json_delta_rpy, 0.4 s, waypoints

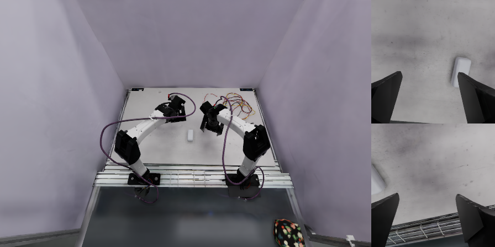R 278 -122 110, 23 -9 -97, -32 -95 1, 84. L 341 109 169, 59 3 -80, 10 -99 5, 84. Camera -192 13 966, 53 3 -85, 1 -100 -3

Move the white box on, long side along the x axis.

{"right": {"position": {"x": -16.0, "y": -84.9, "z": 19.0}, "rotation": {"roll": 0.1, "pitch": -0.3, "yaw": -8.1}}, "left": {"position": {"x": -37.8, "y": -92.9, "z": -84.0}, "rotation": {"roll": 0.5, "pitch": 21.4, "yaw": -6.1}}}
